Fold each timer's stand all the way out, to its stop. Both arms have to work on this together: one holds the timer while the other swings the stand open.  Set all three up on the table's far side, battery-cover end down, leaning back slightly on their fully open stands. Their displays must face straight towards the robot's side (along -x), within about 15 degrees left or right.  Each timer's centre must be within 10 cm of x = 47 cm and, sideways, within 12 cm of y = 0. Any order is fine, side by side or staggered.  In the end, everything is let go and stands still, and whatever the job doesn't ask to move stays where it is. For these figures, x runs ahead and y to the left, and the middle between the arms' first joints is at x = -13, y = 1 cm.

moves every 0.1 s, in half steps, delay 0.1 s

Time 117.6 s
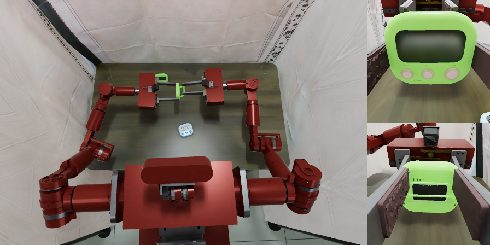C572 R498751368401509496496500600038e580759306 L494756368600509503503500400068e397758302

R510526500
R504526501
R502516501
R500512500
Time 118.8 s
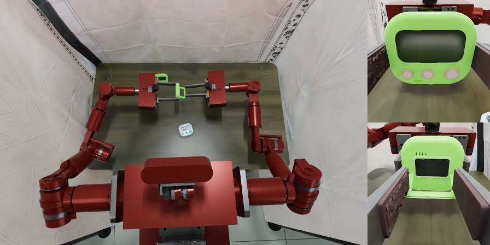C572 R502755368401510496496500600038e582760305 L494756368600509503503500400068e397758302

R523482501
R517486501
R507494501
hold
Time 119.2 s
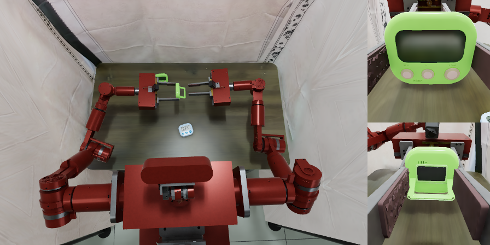C572 R505752368401510496496500600038e584760306 L494756368600509503503500400068e396759301

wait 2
L498508509497484503490
L497516516494470508490
L497526516492466509490
L496522517494466508490
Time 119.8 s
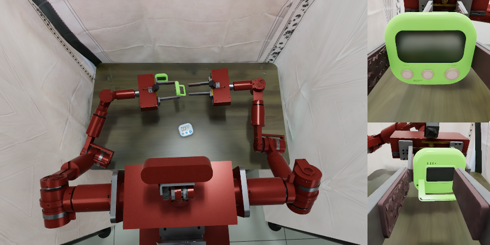C572 R505752368401510496496500600038e584760306 L493757371597513521521497402068e397764294

L496522517492466506490
L495524519492466506490
L495522519494468508490
L496522520494466508490
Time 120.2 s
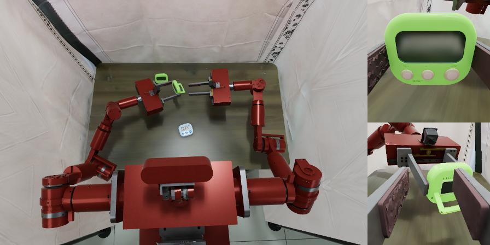C572 R505752368401510496496500600038e584760306 L491762376588520543545493411068e402770283

L496522520493466505490
L495520519493468505490e549512457
L497512513495480503490e511506483
L497514513496482505490
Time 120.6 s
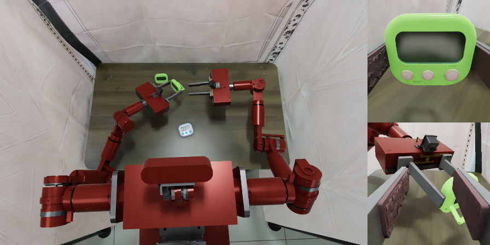C572 R505752368401510496496500600038e584760306 L492766379576525559563490423068e413773274

L494520516495474506490
L498516512496480505490
L498516512496480502490e524500481
L494520516495474503490e532498477
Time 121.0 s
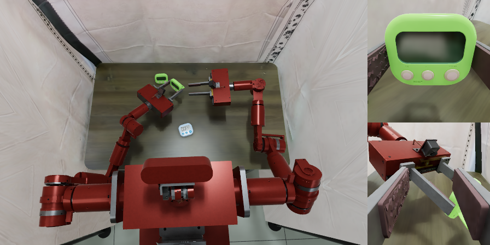C572 R505752368401510496496500600038e584760306 L490769383564529571576490435068e422773269

L495518512498480506490
L498516512496480505490
L494522516495474503490e525494489
L497518513497478503490e503500500
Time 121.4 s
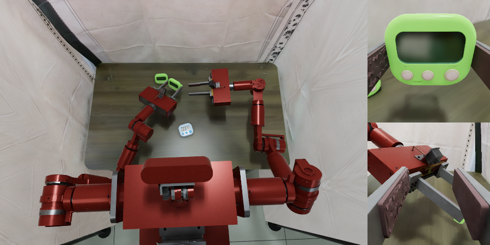C572 R505752368401510496496500600038e584760306 L489773386550534580586489450068e428772265

L495520512499480507490
L494522513496476505490
L497520510496478505490e494498516
L497520510499478507490e492498522
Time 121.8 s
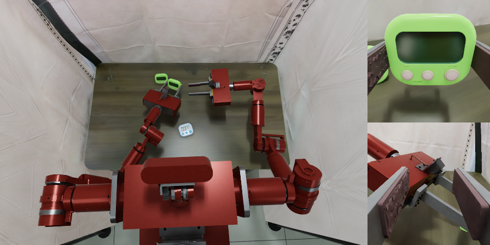C572 R505752368401510496496500600038e584760306 L488778388536537586593491465068e430771266

L494524513499476507490
L495522512499478507490
L496520507501480506490e496494530
L496520507501482506490e493494533
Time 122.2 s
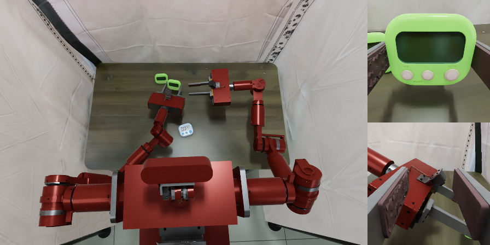C572 R505752368401510496496500600038e584760306 L488782390520539590598494481068e430770271

L496518507501484506490
L495516506500484503490
L497508503500492503490e490494531
L499508502502492504490e491494526
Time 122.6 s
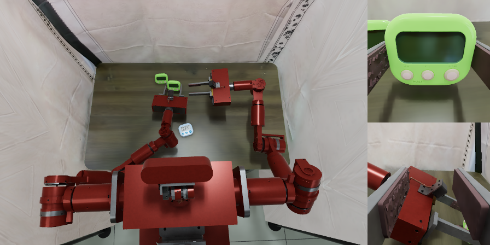C572 R505752368401510496496500600038e584760306 L487786391509540591600497491068e430768277

L497514503500490503490
L499514502500490503490
L499510502502490501490
L499510502502492504490
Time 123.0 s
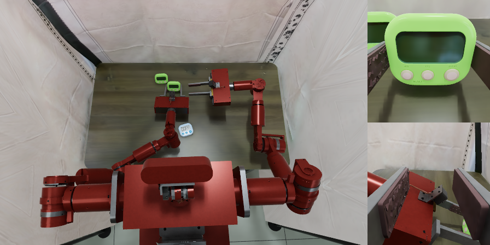C572 R505752368401510496496500600038e584760306 L486789391502539592600498499068e430766281

L499508502500492503490
L499508502502492501490
L499506502
L499506502
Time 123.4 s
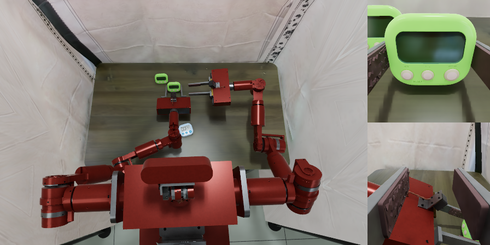C572 R505752368401510496496500600038e584760306 L486791392497538592600500504068e431764286

L499506502
L500506500
L500506500
L500506500
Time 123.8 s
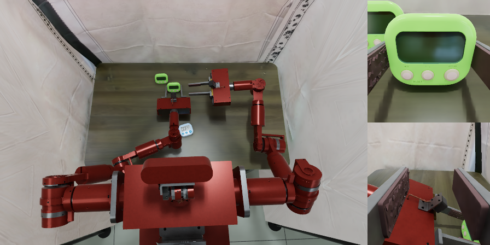C572 R505752368401510496496500600038e584760306 L486792392496539592600499504068e431764286

L500504500
L498504499
L498506499
L500506500
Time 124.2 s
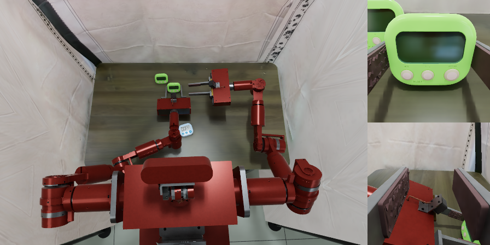C572 R505752368401510496496500600038e584760306 L486793392496538592600499504068e431764286

L500504500
L500504500
L500506500
L500506500
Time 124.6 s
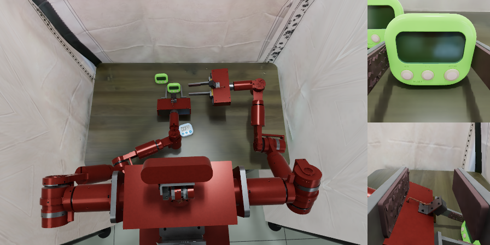C572 R505752368401510496496500600038e584760306 L486794392496539592600499504068e431764286

L500506500
hold
hold
hold
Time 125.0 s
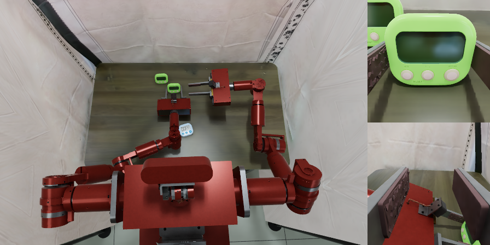C572 R505752368401510496496500600038e584760306 L486795392496538592600500504068e431764286

hold
L500500500499498502514
L500500500499498502514
L499498502500500500507
hold
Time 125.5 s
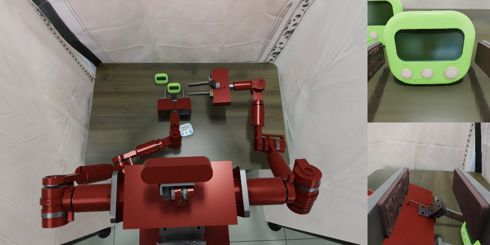C572 R505752368401510496496500600038e584760306 L487794392496539592600500504081e431763287

hold
hold
hold
hold
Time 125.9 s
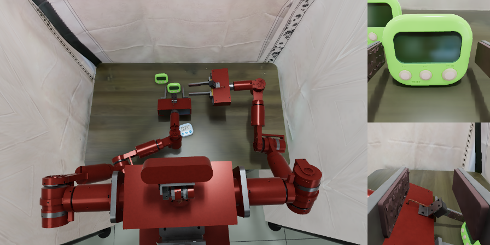C572 R505752368401510496496500600038e584760306 L487794392496539592600499504081e431763287

hold
hold
R500504497497500497540 L500492490
R499508494494500492540 L501484480
R498508493492500491535 L501484477
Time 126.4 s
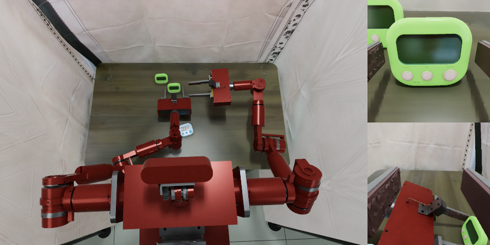C572 R505752368401511496496503600073e584760306 L487792390496539592600499504081e431764286

R498508493492502491515 L499484479499502502500e506514468
R498508493492502491500 L499484479e508514465
R498506496495500493500 L500490484
R496512492489502485500 L499490486495512512500
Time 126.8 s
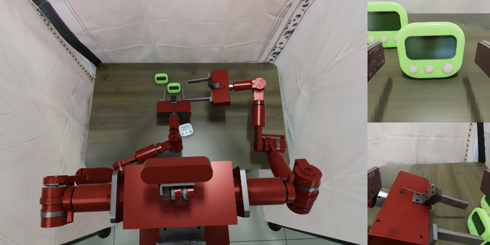C572 R505753366402517496497508600088e584760306 L486790386497539592600501503081e430767281

R494518485482504478500 L497488482492522522500
R494518482484504476500 L494488479489524522500
R494518482484506476500 L491488480489522519500
R496512489488504483500 L494492485493514512500e492510485
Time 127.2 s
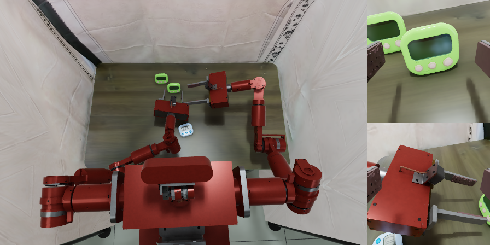C572 R504757363406533496504522597088e584760306 L485786382505546589598516486081e426768280

R495512491490504487500 L492492485491514511500e496508483
R495514488487506481500 L491488480489520514500
R496512486488506483500 L493486484491518511500
R496510489492506485500 L490488484491516511500
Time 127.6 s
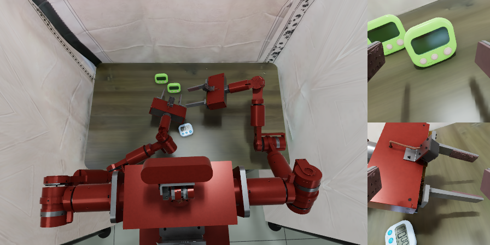C572 R503760361410544497511529595088e583760307 L484784378512552585593523473081e423770280

R495514488488506483500 L488484483490518512500
R495512488488506483500 L488484483490518512500
R496512489490506484500 L488484483490518510500e494498508
R495512488490508484500 L488484483490518510500e494498508
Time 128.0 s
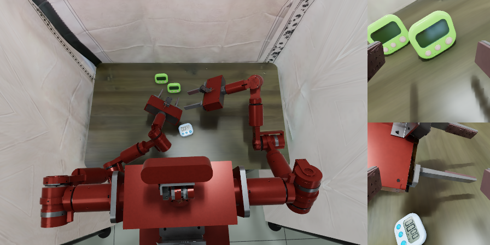C572 R502763358416555497519536591088e582759308 L482781374518559578586530458082e420769283

R496512486490508484500 L488484483488518508500
R498506493495504491500 L493488489493512505500
R498506493495504491500 L491488492495512503500
R496510489490508487500 L487486487491516505500
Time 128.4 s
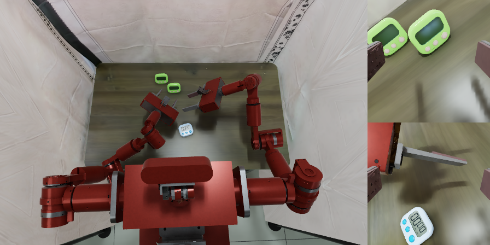C572 R502765356421562497527539588088e580758309 L480779371524565572579530446082e418768286

R495512488490508484500 L486480486488518505500
R496508492493504489500 L490486490492512504500
R498508493495506491500 L491486492492512501500
R498510490493510486500 L488482490489518501500
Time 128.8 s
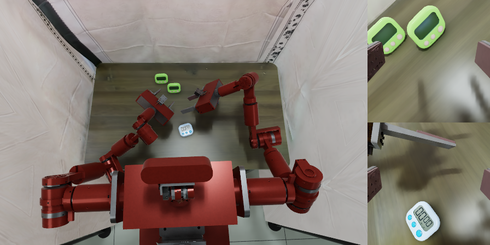C572 R501767354427569497535541584088e578756310 L478776368529571564572528436082e416766291

R495510488493508484500 L484476492489518501500
R496506492495506488500 L488484493492512501500
R496508492493506489500 L490484497493514496500e466482534
R496512489493508486500 L488480495489518494500e454478540
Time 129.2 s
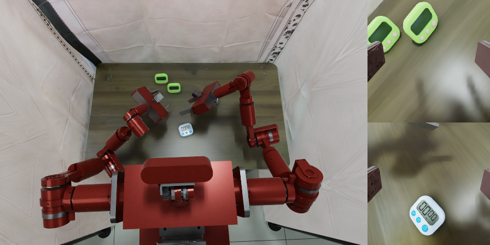C572 R500769352434575497544542579088e575755311 L475772367537576554563522426082e412763296

R496512489493510484500 L483474496489518494500
R498508493496506489500 L490482497493512496500
R496508492496508489500 L493482502495512491500
R496512489493512484500 L490478502493518486500e449484520
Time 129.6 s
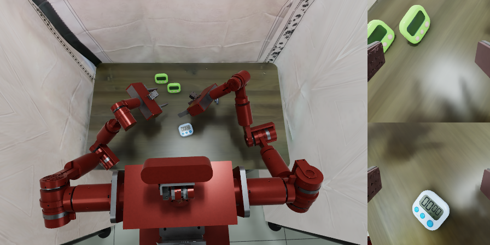C572 R500771350442581498554540574088e572753312 L473768366546577545555514418082e405759302

R496510489493510484500 L488478505493516486500e447482521
R497512487493512481500 L490478510495516481500
R497516485492516478500e485484511 L493476512496518473500
R496512489494512485500e495488509 L492484509498512480500
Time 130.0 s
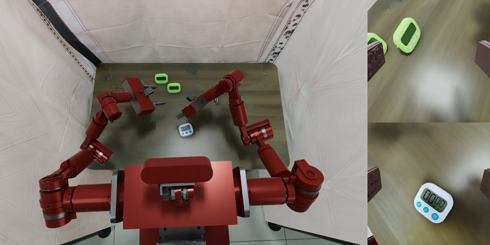C572 R499774348454589498567536565088e568751313 L471763368562570535545504411082e396757304

R498512490496512483500 L495486509499510479500
R497516487494516479500 L497482513502512473500
R498510490496510486500 L497488510501508480500
R499512492497510487500 L500490510503508481500
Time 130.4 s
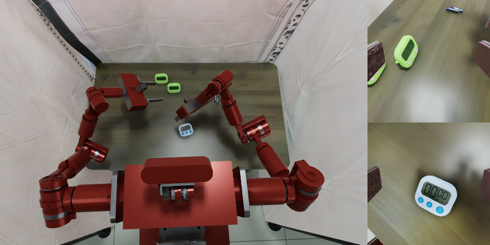C572 R498776345464593498576530558088e564748314 L470759371575559531539498408082e392759301

R498514490497514482500 L501486511505510475500
R498512490497512485500 L500488510505506478500
R499512492499512486500 L499490507505506481500
R499512492497512485500 L499492507505506481500
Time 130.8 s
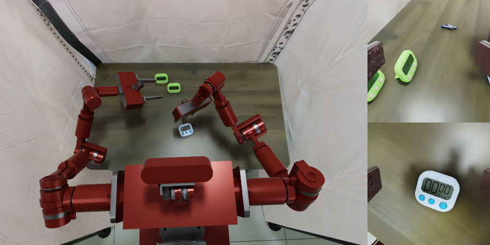C572 R499780344476597499585522549088e560746313 L470757372585546527532497405082e390760299

R499510492497510487500e489486507 L501492508505504481500
R499508494498508490500e496488507 L501494506503504484500
R501508496499508489500 L499494504503504487500
R503510497500508490500 L499492504506504487500
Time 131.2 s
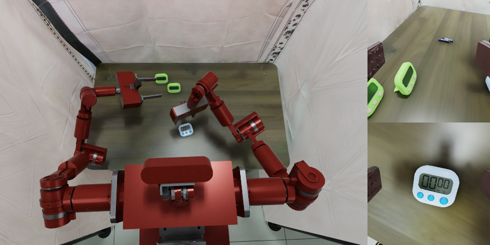C572 R499782342484599499589515542088e558744314 L470756374590534526528496404082e389762296

R501508496499508492500 L501494506506502487500
R501508496499508492500 L501494506505502488500
R500506497499506492500 L500494503503502490500
R500506497501504493500 L499496502502502491500
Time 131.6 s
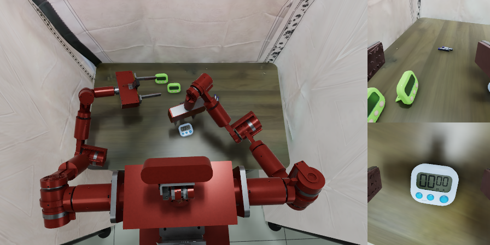C572 R499783342490600499592510537088e555743313 L470754374593526525526498404082e390763295

R500504497499504494500 L499498502502502491500
R500506497499504494500 L499496502504502493500
R500506497 L500496500502500494500
R500504497500502497500 L500498500502500494500
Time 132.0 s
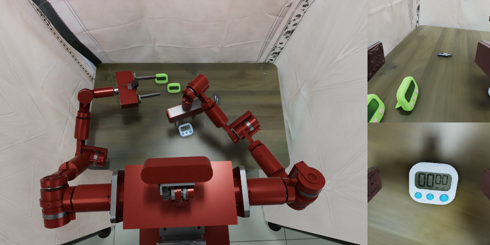C572 R499784341494600499593506535088e553742313 L470754375595520524525498403082e390763294

R501504498500504497500 L500498500502502494500
R501504498501504496500 L499498502502502494500
R501504498e502494507 L499496502
R500504497500502497500e502494507 L500496500504500495500
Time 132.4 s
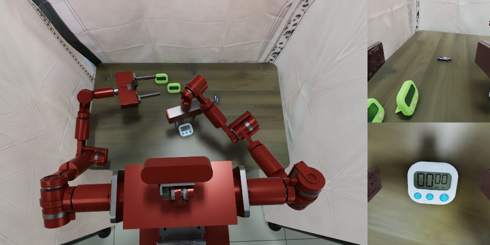C572 R499785340496600500594503533088e553741313 L470754375596516524524499403082e391764294

R500504497500504497500 L500498500502500494500
R501504498501504496500 L499498502502502494500
R501504498 L499498502502502494500
R501504498500502497500 L500498500502500494500
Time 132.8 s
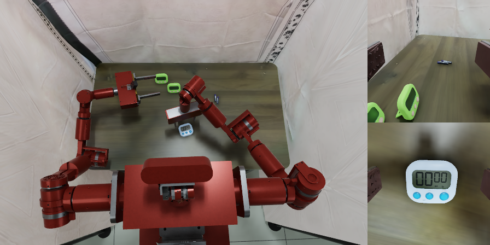C572 R500786340499600500595501531088e553741313 L469753375597512523524500403082e391764293

R500504500
hold
hold
hold
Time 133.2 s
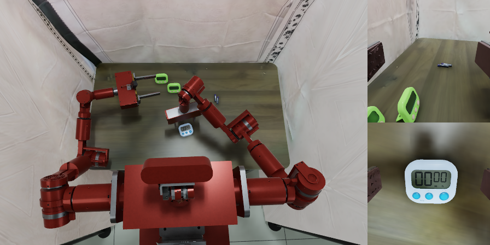C572 R500787340500600499595501530088e552741313 L470753375597510523523500403082e392764293

hold
R502508491
R504518485
R506522484
R506520484
R506518487
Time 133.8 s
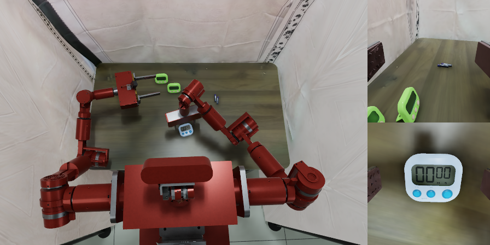C572 R500790337499600500595501530088e553744311 L470753375597510523523500403082e392764293

R505518488
R505516488
R503512490
R502512494
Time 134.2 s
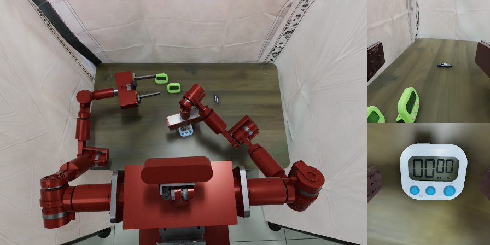C572 R501793334500600500595501531088e554747309 L470753375597510523523500403082e392764293

R501514498
R500514500
R500512500e509500508
R501510498e509498508
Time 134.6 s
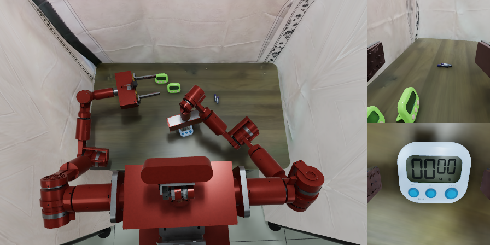C572 R501796334500600500595500530088e555748309 L470753375597510523523500403082e392764293

R502508501
R500508500
R500508500
R501508498
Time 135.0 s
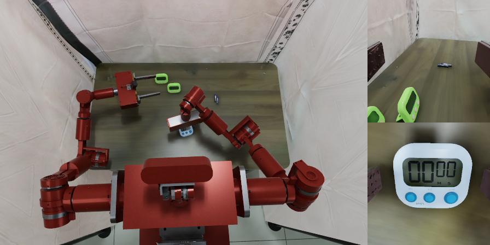C572 R501797335500600500595500530088e556749309 L470753375597510523523500403082e392764293

R501506498
R500506500
R498506499
R498504499
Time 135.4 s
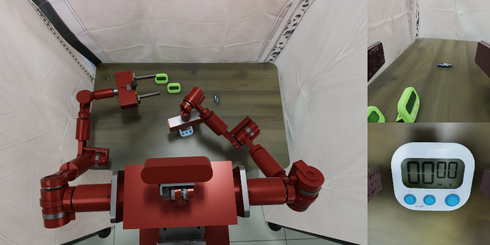C572 R501799334500600500595500530088e557749309 L470753375597510523523500403082e392764293

R500504500e506496508
R500504500e506496508
R502504501
R500506500
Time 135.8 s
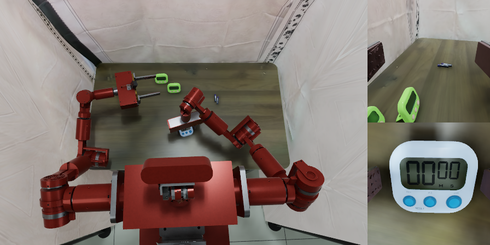C572 R501800334500600500595500530088e557749309 L470753375597510523523500403082e392764293

R500506500
R500504500
R500504500
R500504500
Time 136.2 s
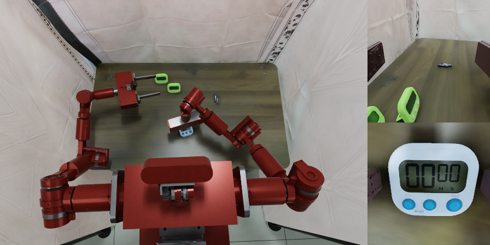C572 R501800334500600500595500530088e558749309 L470753375597510523523500403082e392764293

R501502498500498500466
R501502498500498500466
R500502500500500500481
R500500500500500500486
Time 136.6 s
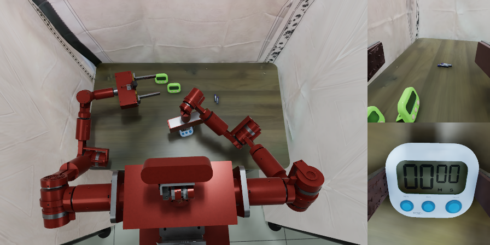C572 R501801334500600500595500531069e558750309 L470753375597510523523500403082e392764293

R500500500500500500486
R500500500500500500486
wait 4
R499490504502498501490 L503498500500502500460
R497478510503496505490 L505496497500502500460
R497474513505494507490 L507496495500502500471
